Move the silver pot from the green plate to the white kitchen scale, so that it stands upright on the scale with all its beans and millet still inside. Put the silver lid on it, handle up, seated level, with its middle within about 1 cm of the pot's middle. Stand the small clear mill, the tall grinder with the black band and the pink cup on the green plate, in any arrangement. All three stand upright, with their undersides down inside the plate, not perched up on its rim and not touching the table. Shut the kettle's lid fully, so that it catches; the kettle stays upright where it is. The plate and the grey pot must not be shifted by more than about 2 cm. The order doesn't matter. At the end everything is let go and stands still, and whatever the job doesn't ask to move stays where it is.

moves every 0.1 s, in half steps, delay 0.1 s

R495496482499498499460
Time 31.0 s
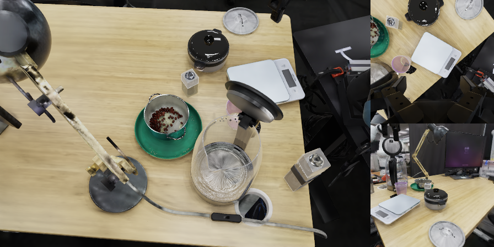C563 R553622371498600502574500568085

R489492462496498496460
R478486427496492496460
R467480398497488497490
R454474364497480497460
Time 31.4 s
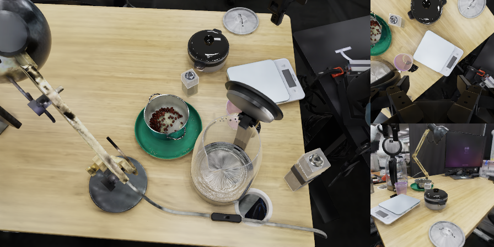C563 R551620366499600500572501569062

R445468339499472499460
R435466321499470499460
R427466309500470497460
R423470316500476497460
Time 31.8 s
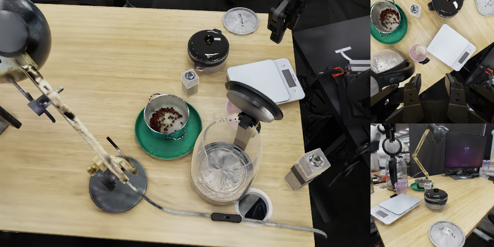C563 R545617350499600500566501575034

R419474326501484499472
R426484354500490500485
R432490379500496500494
R443500403
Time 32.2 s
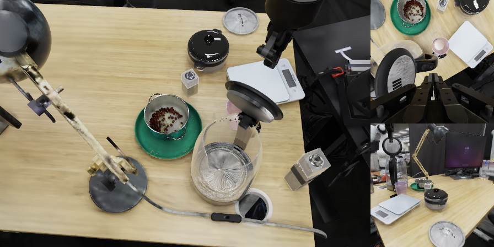C563 R536613330499600500559500580002

R449506420
R454512429
R457518438
R460524440
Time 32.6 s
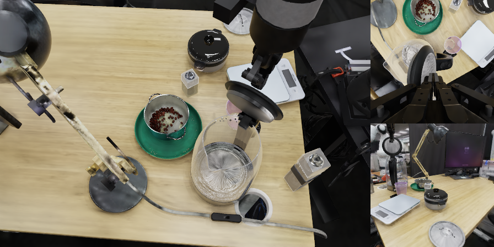C563 R529613320499600500559501581001

R460530443
R463536446
R464540447
R466546452
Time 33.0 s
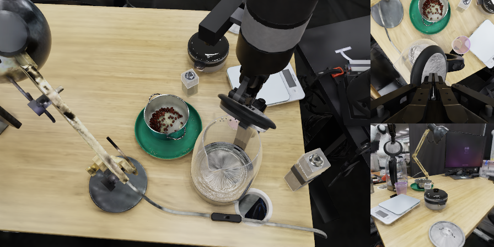C563 R524616313499600500559501581001

R467550453
R472554457
R475558460
R478562465
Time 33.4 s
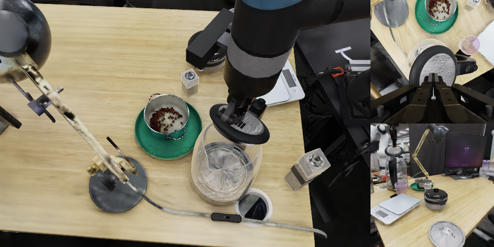C563 R520622308499600500559501581001

R481566468
R485564475
R489562479
R492554485
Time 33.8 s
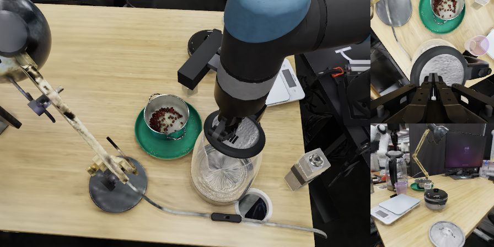C563 R517628304499600500559501581001

R497548489
R500540492
R501534493
R501528496
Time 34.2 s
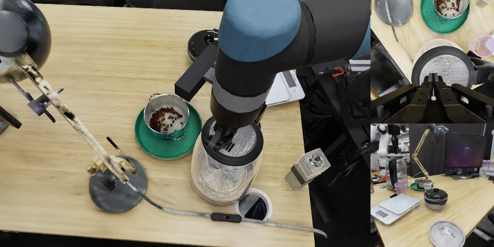C563 R516633302498600500559501581001

R503522497
R504516498
R504514498
R504512498
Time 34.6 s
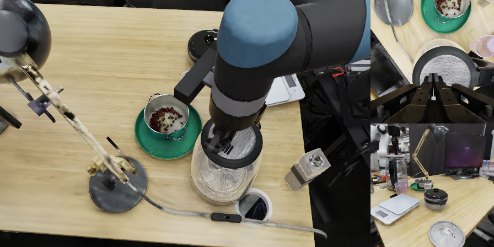C563 R516635302498600500559501581001

R504510498
R504508498
R503504500
R503502500
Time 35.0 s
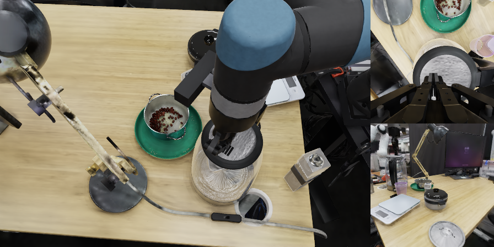C563 R516636302499600500559501581001

R503502500
R503502500
R503502500
R503502500
R503502500
R503502500
R503502500
R503502500
R501484501
R501464501
R474452519501500499533
R445440539500500500533
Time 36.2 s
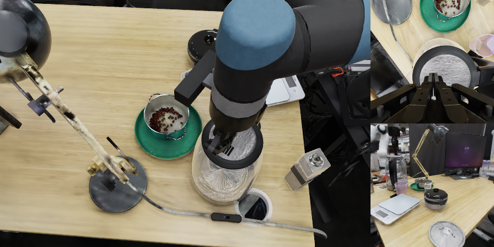C563 R517635302500600500559500581001

R409466568500500500533
R380498590499500501533
R369546602499500501524
R368586606499500501510
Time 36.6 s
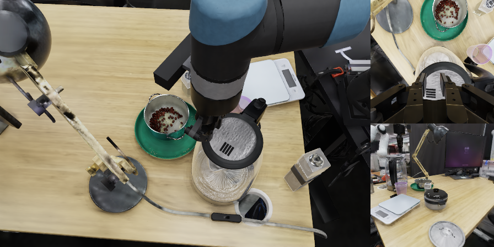C563 R508632308501600500559500581029

R375620602
R380642596
R390658589
R395670583
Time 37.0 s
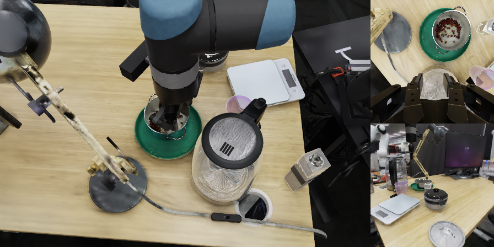C563 R493645320501600500559500581034

R406670574
R414666565
R434638550
R449614540
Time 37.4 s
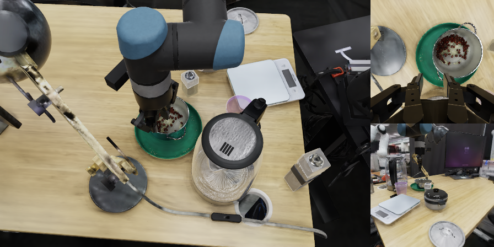C563 R482666328500600500559500581034

R467574527
R478544518
R486522512
R490508507
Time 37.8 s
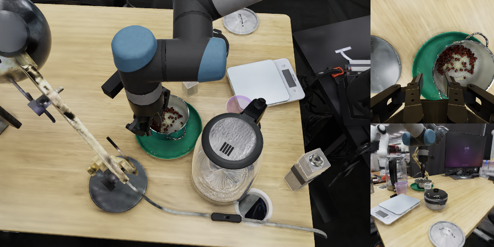C563 R477677332500600500559500581034

R495500506
R495498506
R496496504
R497496503
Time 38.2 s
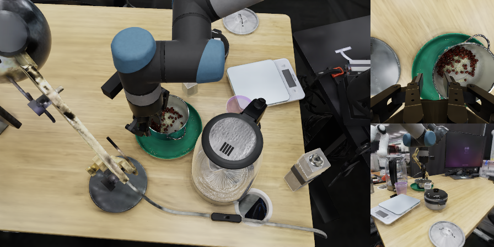C563 R477678332500600499559500581034

R497496503
R499496501
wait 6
R500516497
R501534496
R501546496
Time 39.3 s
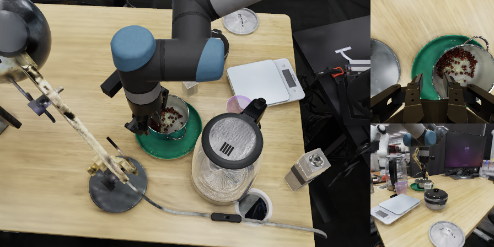C563 R476678333500600499559501581034

R504556496
R504554496
R506548497
R506536497
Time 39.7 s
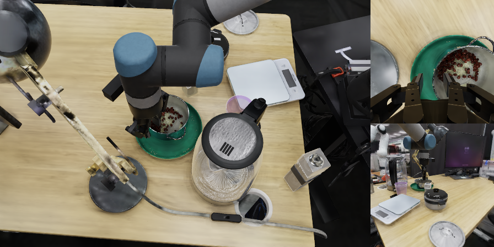C563 R476682333499600499559501581034

R506526497
R506522497501500499466
R506518497501500499466
R506516497501500499466
